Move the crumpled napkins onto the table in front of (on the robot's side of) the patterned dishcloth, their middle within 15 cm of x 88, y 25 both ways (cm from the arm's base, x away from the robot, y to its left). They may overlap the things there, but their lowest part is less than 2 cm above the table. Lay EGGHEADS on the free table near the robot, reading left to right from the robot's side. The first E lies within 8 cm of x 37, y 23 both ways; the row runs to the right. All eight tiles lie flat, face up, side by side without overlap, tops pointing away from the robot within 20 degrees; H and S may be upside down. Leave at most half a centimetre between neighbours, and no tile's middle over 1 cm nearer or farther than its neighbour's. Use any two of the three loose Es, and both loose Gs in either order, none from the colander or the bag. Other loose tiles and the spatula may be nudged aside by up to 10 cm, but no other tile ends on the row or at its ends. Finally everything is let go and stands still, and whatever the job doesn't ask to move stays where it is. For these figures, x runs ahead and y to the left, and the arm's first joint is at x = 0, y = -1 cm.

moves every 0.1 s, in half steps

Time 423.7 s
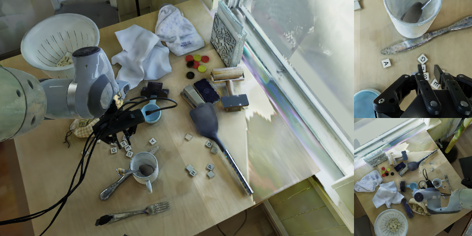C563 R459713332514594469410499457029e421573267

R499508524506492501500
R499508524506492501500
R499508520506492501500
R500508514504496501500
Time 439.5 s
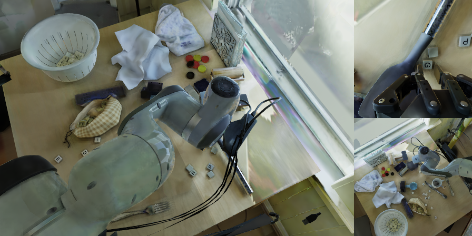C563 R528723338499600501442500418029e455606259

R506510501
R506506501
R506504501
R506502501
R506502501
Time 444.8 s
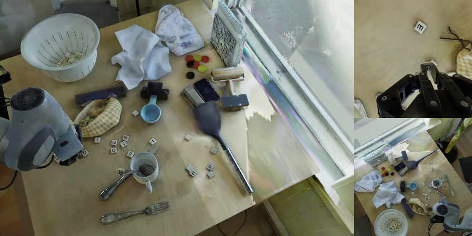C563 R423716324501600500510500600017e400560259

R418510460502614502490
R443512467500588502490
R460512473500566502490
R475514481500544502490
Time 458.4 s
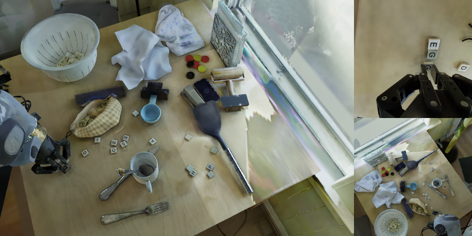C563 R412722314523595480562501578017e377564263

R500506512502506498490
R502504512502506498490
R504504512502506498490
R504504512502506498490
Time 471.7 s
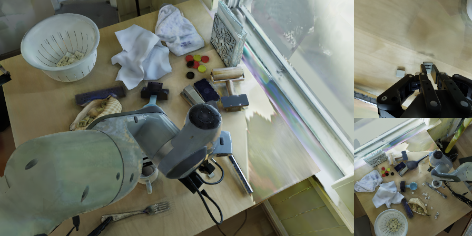C563 R515717318500600501428500569017e443581256

R410450613498548500490
R379460610498554500490
R362466599500556500490
R345472568500558500490
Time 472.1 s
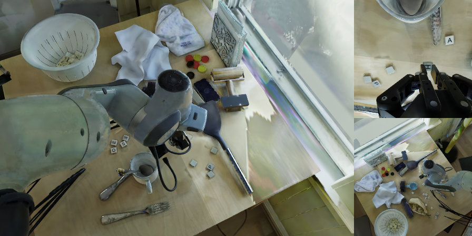C563 R496713337500600500449500586017e433578263

R333474538500558502490
R329478504500560500490
R326480482502560500490
R325484456504560498490
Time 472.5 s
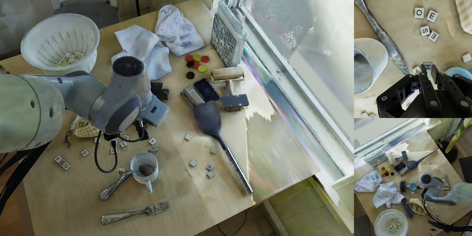C563 R470712342500600498476502597017e421572266

R323486440504560498490
R327490422504560498490
R329494409504560499490
R346496403504560499490
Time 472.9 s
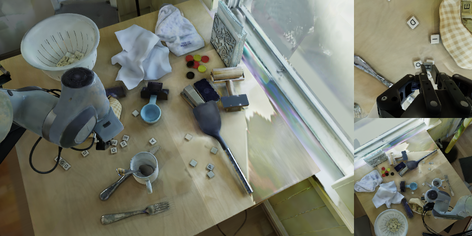C563 R443714333500600498507502600017e409565262

R362498401504560499490
R387500406506560497490
R404500414506560497490
R424502425506560497490
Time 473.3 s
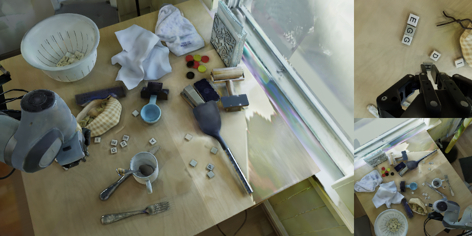C563 R425717320500600497537502593017e401560259

R439504437506558499490
R455506451506552499490
R469506460506544499490
R481508474506530499490
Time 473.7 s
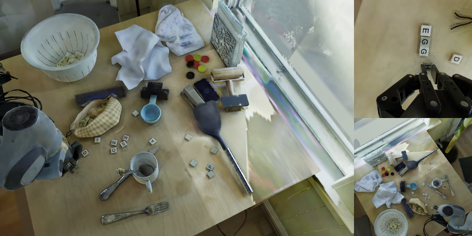C563 R418720313500600498559502580017e398559258

R490508483504518499490
R495510493504508499490
R496514501
R495516505
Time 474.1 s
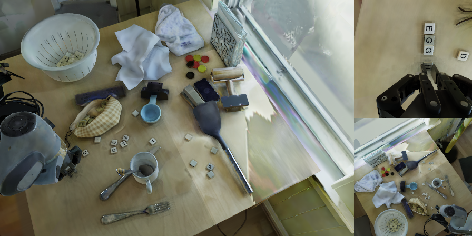C563 R417721311500600498564502577017e397559258

R495516507
R493514509
R494510513
R494506515
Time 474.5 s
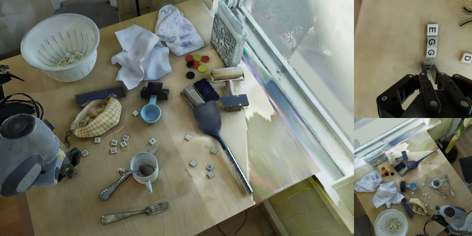C563 R416723310500600498564502577017e397560260

R494504517
R496504517
R496504517
R496504515
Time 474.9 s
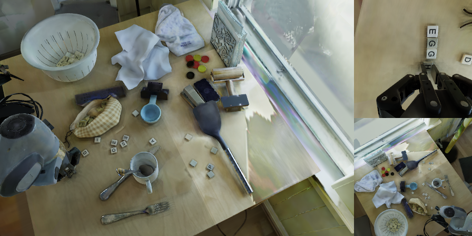C563 R416723310500600498564502577017e397560260

R498502514
R498502514
R498502514
R500502512
R501502508
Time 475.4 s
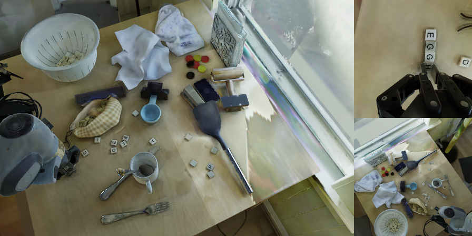C563 R415723312500600499564501577017e397561261

R502502504
hold
hold
hold
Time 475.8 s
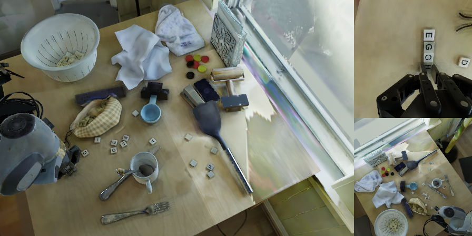C563 R416724312500600499564500577017e397561261

hold
R500498498500498500514
R500498498500500500510
R500498498500500500509
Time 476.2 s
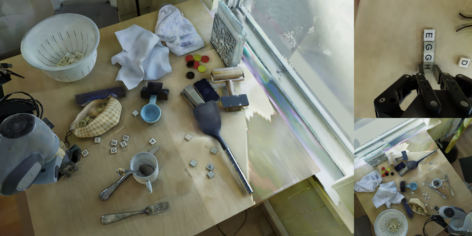C563 R416724312500600499564500577026e397561261

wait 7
R500484498
R500470498
R513452506500486500500
R524436513500476500500
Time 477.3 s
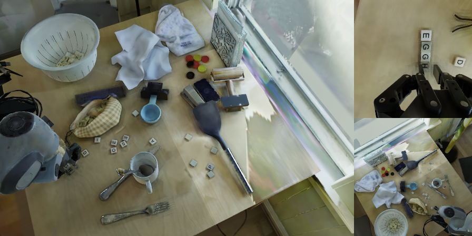C563 R417721314501600501562499578027e397560259

R544434525498450500500
R563440534498430500500
R578452542496406501500
R589464547496390499500
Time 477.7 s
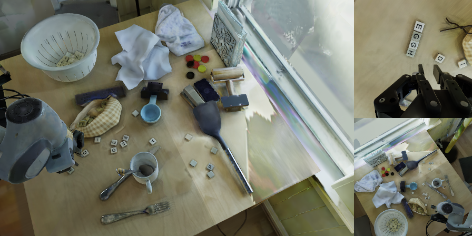C563 R425713320501600502530498595027e400557254

R591476551494380499500
R588484553494376499500
R586494555494374499500
R586502557494374499500
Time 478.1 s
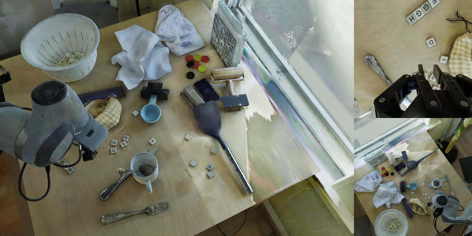C563 R438708327500600503468497595027e407558254

R588510559494374499500
R591514561494374499500
R589524561494384499500
R588532559494396499500
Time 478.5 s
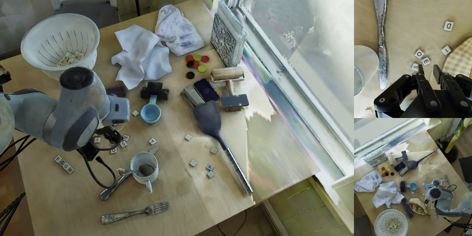C563 R448708335500600503422498563027e414562257

R568546546494420499500
R551556534494440499500
R529552520494464499500
R516544512494478499500
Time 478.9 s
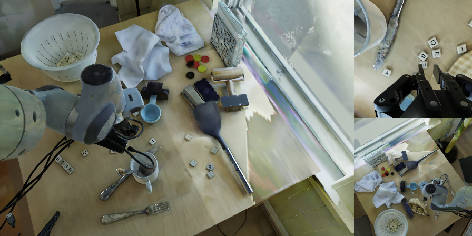C563 R457714340499600502405498532027e421569262

R511528509496488499500
R509516505496492497500
R510508503498496496500
R510506501
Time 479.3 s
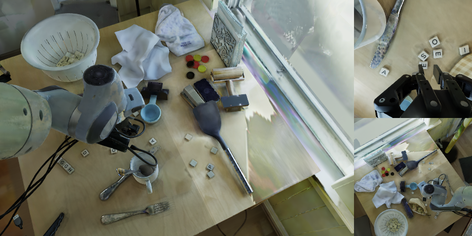C563 R457716341499600501404499529027e422571263

R510506499
R510506499
R508506499
R506506499
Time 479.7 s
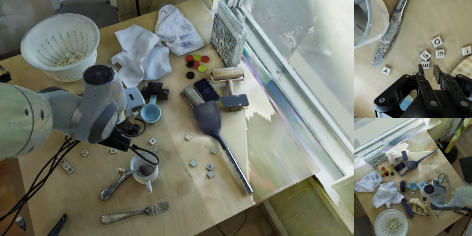C563 R457716341500600501404500527027e423571263

R502506500
hold
hold
hold
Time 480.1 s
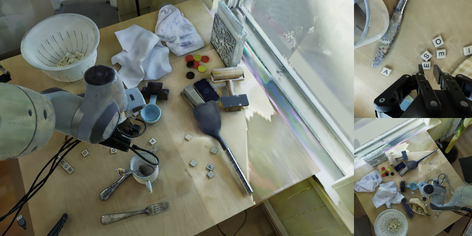C563 R458717341500600501404500528027e423572264

hold
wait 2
R500510498
R500520498
R500528498
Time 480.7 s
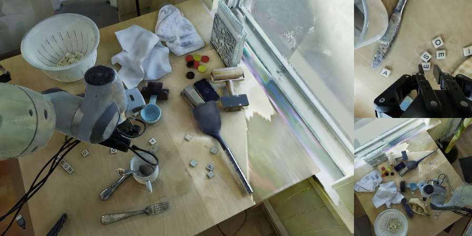C563 R457718341500600500404500528027e424572264

R500530500
R502528504500498500500
R505526507
R505522507
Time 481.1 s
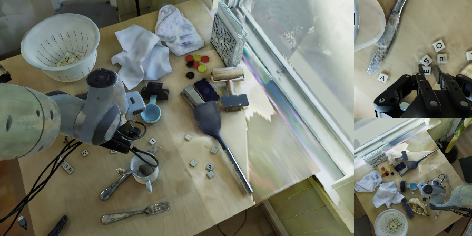C563 R457722340499600498404500528027e425574265

R505520507
R505520507
R507514507
R507510507
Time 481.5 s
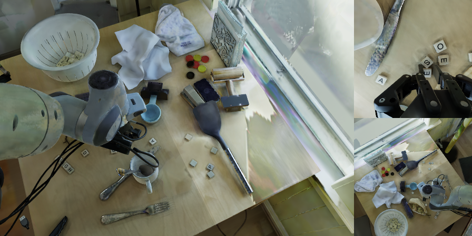C563 R457723340499600498404499528027e425575266

R507506507
R507504507506498497500
R507504505506498497500
R504504501
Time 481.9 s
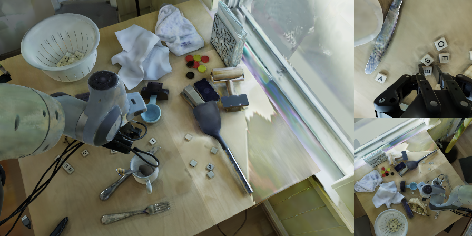C563 R457724341499600499404500528027e425576267

R504504498
R501502496
R499500496
R499500494
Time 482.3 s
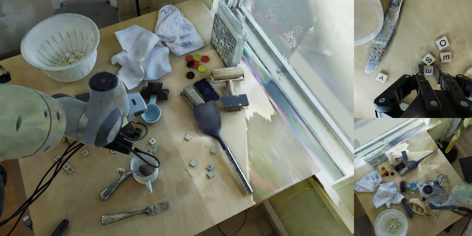C563 R458724342500600500404500528027e426576267

R497500494
R497500494
R497500494
R497500494
R497500494
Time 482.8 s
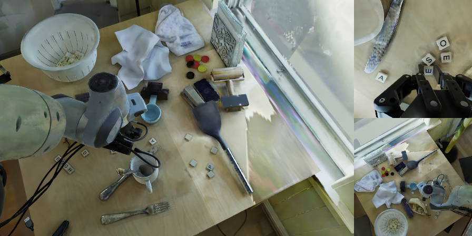C563 R458724342500600501404500527027e426576267

R497500494
R497500494
R498500496498502500480
R498500496498502500480
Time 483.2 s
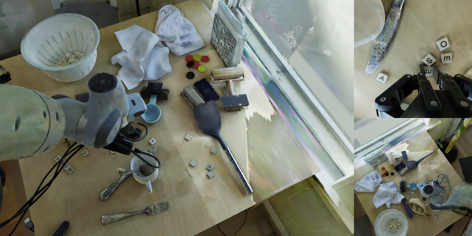C563 R458724341500600501404500527020e425576267

R498500498498502500483
R498500500498502500489
R498500500498502500489
R498500500498502502489
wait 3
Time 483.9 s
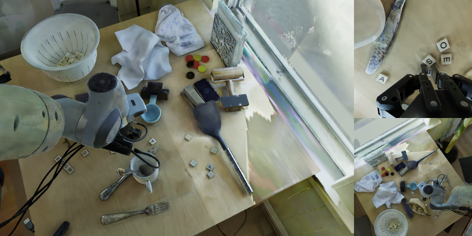C563 R458724341500600500404500527017e425576267

hold
R499490504
R499480506
R499462508
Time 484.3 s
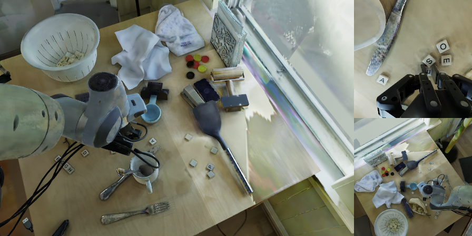C563 R458724340500600498404500527017e425575266

R499444510
R479432495504488499490
R456426473506476499490
R433440448504456499490
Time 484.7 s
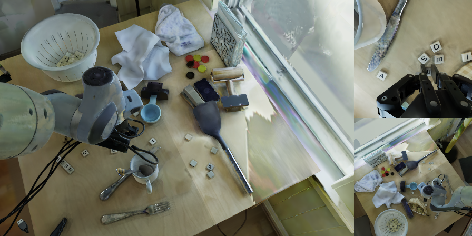C563 R454718339499600498403500522017e423571264

R420454430504440499490
R419466422506428499490
R421474419508422499490
R421480421510420499490
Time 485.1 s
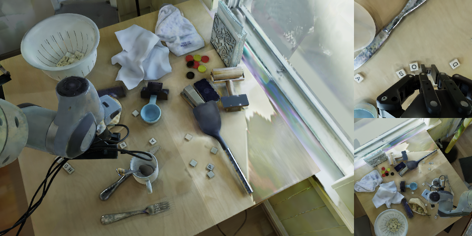C563 R441716327498600496401498490017e419564257

R424482423510420497490
R424484427512420496490
R425486431512420496490
R436490442512420498490
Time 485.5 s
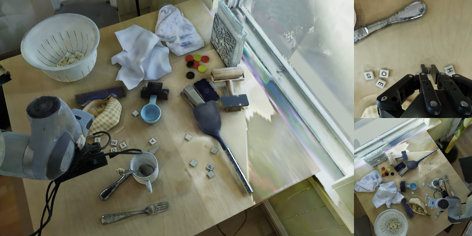C563 R428718315499600495412497454017e416560253

R445492453510420499490
R462496469510432499490
R473500481512444498490
R485504496512462498490
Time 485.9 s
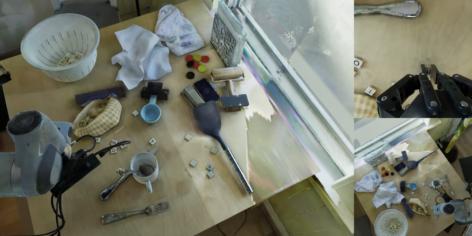C563 R421720308499600495428496430017e415559251

R495508505512476498490
R502510514512484498490
R503512520510490501490
R499512524510492501490
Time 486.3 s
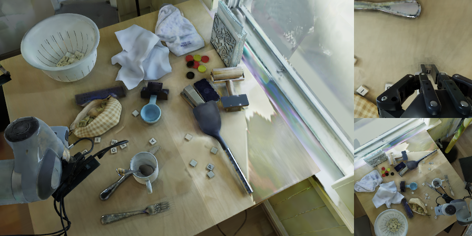C563 R420722305500600496434497425017e415559252

R499512526510494501490
R498508531510494501490
R498506533510494499490
R498502534510496499490
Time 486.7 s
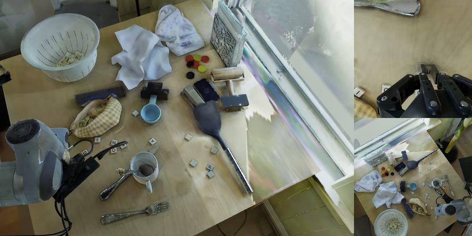C563 R419723305499600495435496424017e415560253

R499500536510496499490
R499500536510496499490
R500498534510496501490
R500498532510498501490
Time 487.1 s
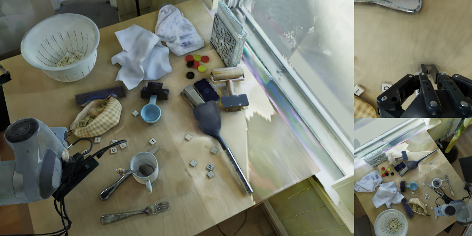C563 R419724306500600496435496424017e415561254

R502498530510498501490
R502498530510498501490
R502496530510498501490
R503498524508498499490
R502500516
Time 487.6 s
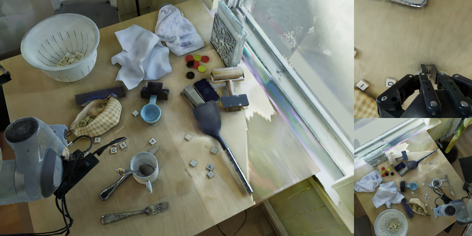C563 R419723309500600499436499423017e415561255

R503500508
hold
hold
hold
hold
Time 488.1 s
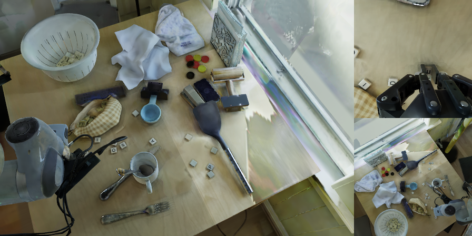C563 R419724310500600500436500423017e416561255

R498498498500500500514
R500498498500500500514
R500498498500500500514
hold
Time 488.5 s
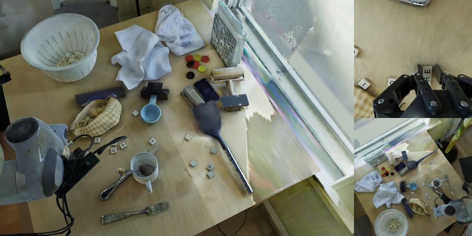C563 R419724310500600500436500423031e415561255

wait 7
R500484498
R500470498
R515454506
R529440508498504500500
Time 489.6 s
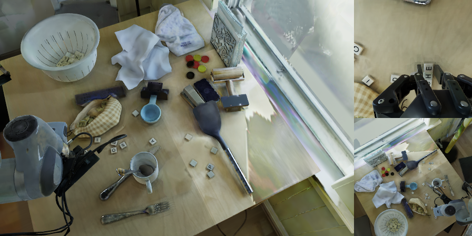C563 R419722311500600501436501423031e415561254

R567438522
R597442536496502501500
R618454551498502500500
R625466560
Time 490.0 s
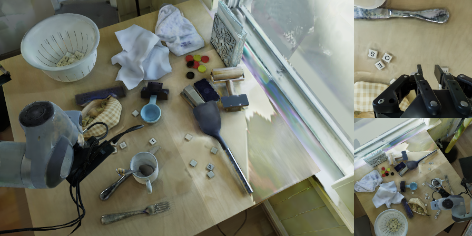C563 R434713317502600502433503426031e417558248

R623478565497502504500
R620490569497502506500
R617500576497502508500
R617508578497502508500
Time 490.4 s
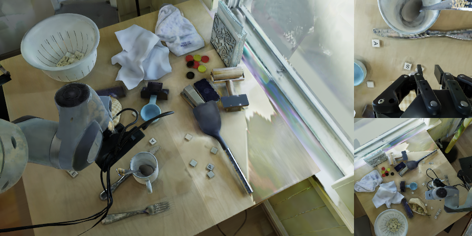C563 R452708324504600502432504427031e422560248

R619516579497502508500
R621522579497502508500
R608532573497502510500
R595540566497502510500
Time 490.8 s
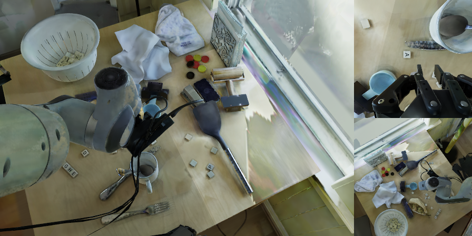C563 R473708334504600501430504429031e431568252

R567550552497502510500
R544556541497502510500
R520552528497502508500
R506542517497502508500
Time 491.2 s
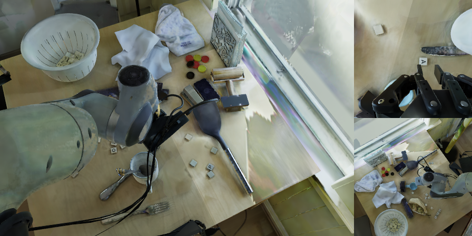C563 R481714339502600501428503431031e437575256

R498528512497500506500
R495518509497500506500
R495512507
R495510505
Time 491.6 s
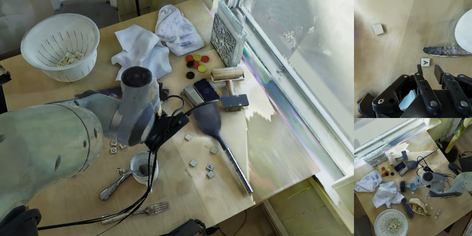C563 R481716340502600501428502431031e438577257

R495510505
R493510505
R495510505
R497506504
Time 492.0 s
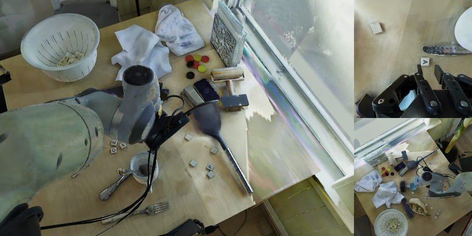C563 R480716340500600500428500431031e438578258

R498504502
hold
hold
hold
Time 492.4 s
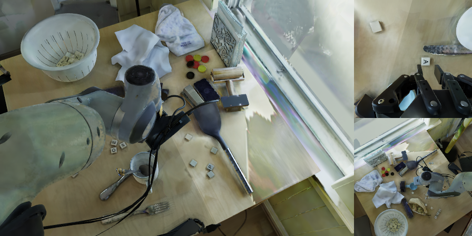C563 R480717341499600500428499431031e439579259

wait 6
R500510498
R500520498
R500528500
R500532502
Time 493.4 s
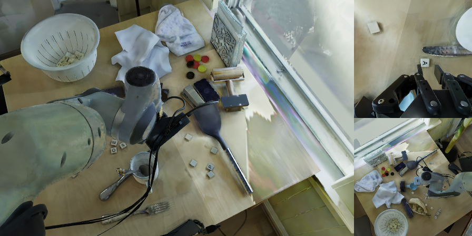C563 R480718340499600499428499431031e439579259

R503532506
R505530509
R507526511
R509524511506502497500
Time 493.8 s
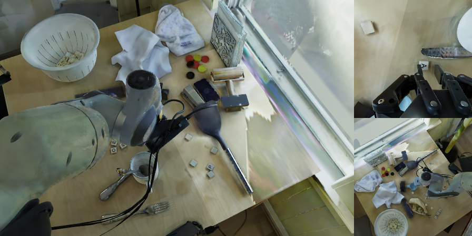C563 R479722339498600498428497431031e440581260

R509522511505502495500
R507518511505500495500
R506514511
R506510511
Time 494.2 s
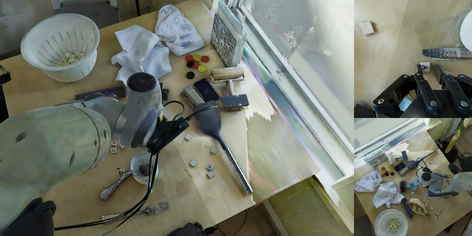C563 R480723340498600499428498431031e440582261

R506508511
R507508509
R507508507
R504506503
